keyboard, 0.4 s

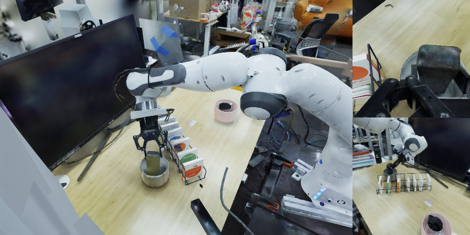R -89 677 589, 16 64 -75, -99 7 -15, 52. Camera 798, 0 63 78, 100 0 0

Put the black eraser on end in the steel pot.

> d1 f1 s1 z26
